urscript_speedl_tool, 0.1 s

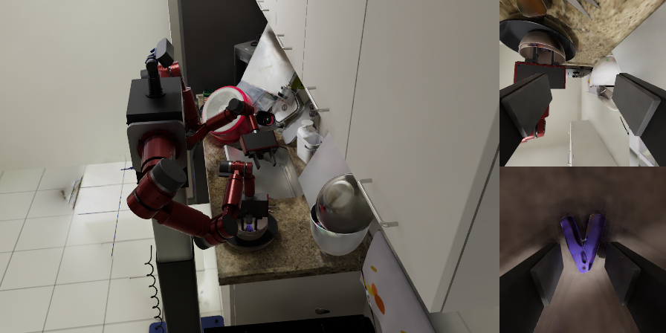R -2 1273 1439, -1 100 0, -100 -1 1, 43. L 69 1125 1665, 27 48 -83, 95 1 32, 61. Camera 1459, 0 56 83, 100 0 0

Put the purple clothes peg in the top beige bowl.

speedl(in_tool([0.003, 0.001, -0.053, 0.00, 0.00, 0.00]), a=5) # right
rq_move(117) # right
speedl(in_tool([0.000, 0.000, 0.000, 0.00, 0.00, 0.00]), a=5) # left
rq_move(58) # left
